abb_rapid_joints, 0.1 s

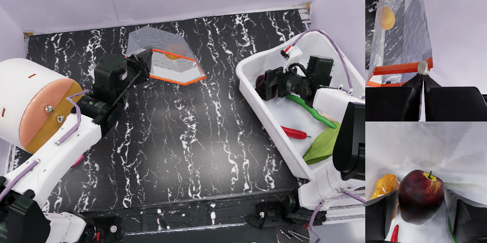R joints -14 105 54 3 -38 -16, 422 -311 36, 66 47 -58, 41 -88 -24, 83. L joints -28 92 66 0 -12 -118, 444 80 240, 89 -22 -39, 45 29 85, 1. Camera 17 10 825, 35 -2 -94, -9 -100 -1
T_ROB_R: MoveAbsJ [-13.6,105.2,53.9,3.5,-38.1,-15.5], vmax, fine, tool0;
T_ROB_R: g_MoveTo 83.4;
T_ROB_L: MoveAbsJ [-27.6,91.8,66.1,0.5,-11.6,-117.9], vmax, fine, tool0;
T_ROB_L: g_MoveTo 1.4;

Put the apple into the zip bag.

T_ROB_R: MoveAbsJ [-13.6,105.0,53.5,4.2,-38.3,-15.4], vmax, fine, tool0;
T_ROB_R: g_MoveTo 43.0;
T_ROB_L: g_MoveTo 0.0;
